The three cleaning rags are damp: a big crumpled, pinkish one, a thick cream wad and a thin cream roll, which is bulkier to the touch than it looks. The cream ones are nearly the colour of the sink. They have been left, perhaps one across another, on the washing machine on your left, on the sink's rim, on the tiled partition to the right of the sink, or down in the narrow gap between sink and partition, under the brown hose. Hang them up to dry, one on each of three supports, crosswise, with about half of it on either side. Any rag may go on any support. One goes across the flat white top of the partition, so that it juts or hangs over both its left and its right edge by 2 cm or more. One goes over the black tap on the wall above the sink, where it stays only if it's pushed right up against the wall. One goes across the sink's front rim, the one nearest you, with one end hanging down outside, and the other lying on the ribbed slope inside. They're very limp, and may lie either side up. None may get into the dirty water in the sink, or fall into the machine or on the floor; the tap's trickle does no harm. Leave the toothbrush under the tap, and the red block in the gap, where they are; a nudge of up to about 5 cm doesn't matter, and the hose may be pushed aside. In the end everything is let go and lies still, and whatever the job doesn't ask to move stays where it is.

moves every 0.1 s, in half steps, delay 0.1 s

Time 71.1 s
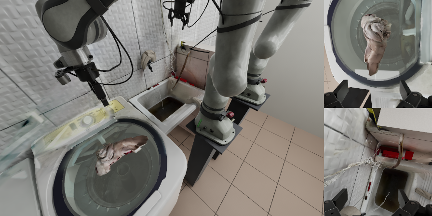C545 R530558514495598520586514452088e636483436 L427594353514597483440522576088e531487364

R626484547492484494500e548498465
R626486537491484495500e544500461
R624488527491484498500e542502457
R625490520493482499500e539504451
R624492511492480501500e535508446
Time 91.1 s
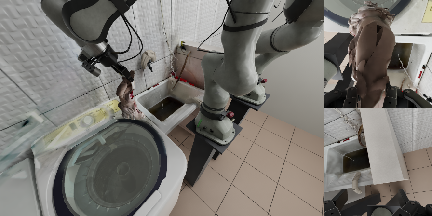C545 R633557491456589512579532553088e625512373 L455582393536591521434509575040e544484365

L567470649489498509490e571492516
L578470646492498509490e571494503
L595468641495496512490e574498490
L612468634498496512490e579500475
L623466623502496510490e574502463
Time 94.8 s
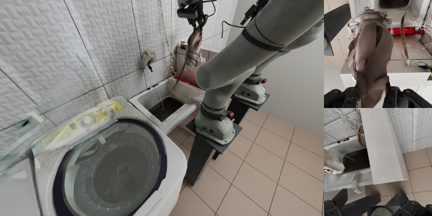C545 R633557491456589512579532553088e625512373 L558556484532589532430500571039e568485346

L516496543503500497490
L524494549504500495490
L531500571505500494490
L518504550
L520498538
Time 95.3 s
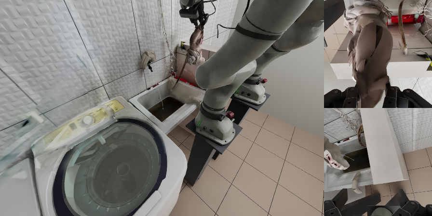C545 R633557491456589512579532553088e625512373 L563557498535587535430500571039e564483358

L535496543
L538500551
L537506552
L539502547
L540498539
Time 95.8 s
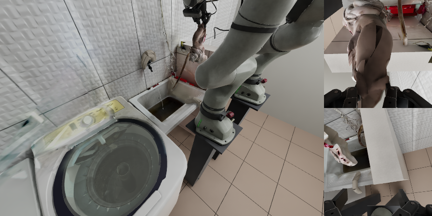C545 R633557491456589512579532553088e625512373 L574556509535587535430500571039e562483368

L539506541
L536508544
L536506538
L534510537499500502490
L533512538496500502490
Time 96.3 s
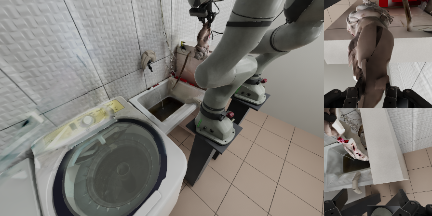C545 R633557491456589512579532553088e625512373 L583558518535587535430500571039e561484378

L549516547
L548520551497500503490
L541522548
L545520546496500505490
L542524543495500503490
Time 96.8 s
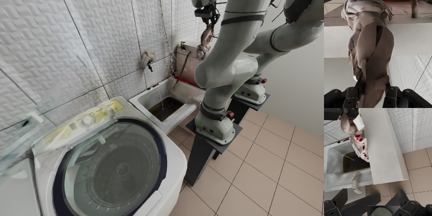C545 R633557491456589512579532553088e625512373 L594563529533589533430500571039e560487389

L536524541493500505490
L530524536493500505490
L531526534494500508490
L531528534494500508490
L532528533492500506490
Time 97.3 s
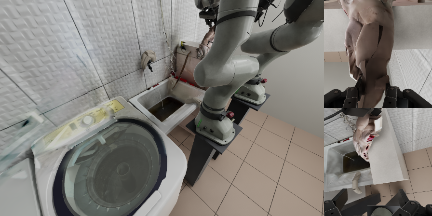C545 R633557491456589512579532553088e625512373 L603570538528592528430500571039e560493402

L527526530492500506490
L521522528495500506490
L517516523496498505490
L508508512
L507508511
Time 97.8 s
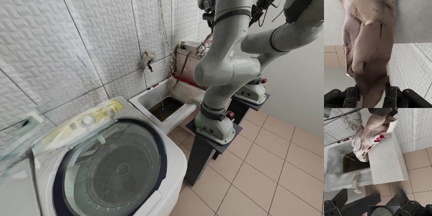C545 R633557491456589512579532553088e625512373 L609575543524594524429500571039e561499412

L507508511497500503490
L511512512
L510510513
L507508511497500500490
L507508511
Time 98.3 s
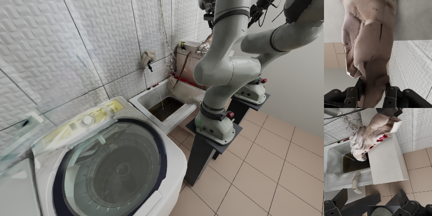C545 R633557491456589512579532553088e625512373 L611577545523595522430500571039e563502415

L508508512497500503490
L503506508
L502500504
hold
hold
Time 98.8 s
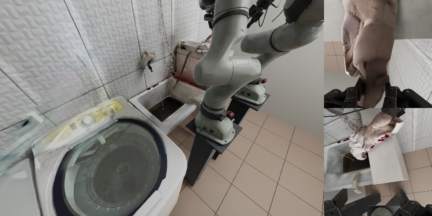C545 R633557491456589512579532553088e625512373 L612578546521595522429500571039e564504418

hold
hold
L511512512497500500490
L522524521495500503490
L528530529496500505490
L526526528495500506490
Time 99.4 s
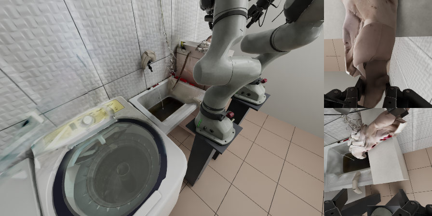C545 R633557491456589512579532553088e625512373 L616582550520596520430500571039e565508421

L514526517495500506490
L514528520495500506490
L513534516495500506490
L510532513495500506490e532538522
L505530510496500505490e528530516
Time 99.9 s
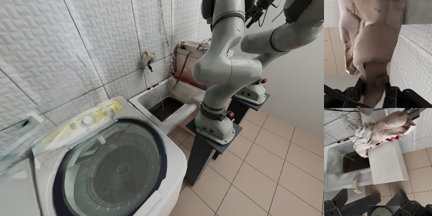C545 R633557491456589512579532553088e625512373 L620590554516598515429500571039e570518429

L506530505496500505490
L497534500492500506490
L488536498492500509490
L488532495492500509490
L488526490494500508490
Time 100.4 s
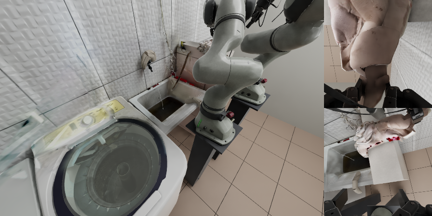C545 R633557491456589512579532553088e625512373 L621598554510599510430500571039e575525432

L485524490492500506490
L484514494496500505490e513506500
L484514497496502505490e516506500
L491512495497502503490
L492516494496500505490
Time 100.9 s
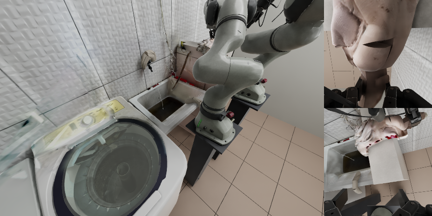C545 R633557491456589512579532553088e625512373 L619601552507600507430500571039e577527433

L490518494496500505490
L491514495496500505490
L494508498
L496504499
L494504498
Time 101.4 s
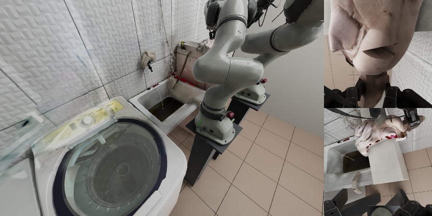C545 R633557491456589512579532553088e625512373 L618603552505600505430500571039e578528433

L494504498
L494504498
L496502499
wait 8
L500502500500500500540
L500502500500500500540
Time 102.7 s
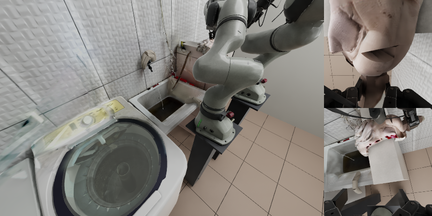C545 R633557491456589512579532553088e625512373 L618603552505600505430500571039e578528433

L500502500500500500540
L500500500500500500540
L500500500500500500531
L500500500500500500521
L500500500500500500512
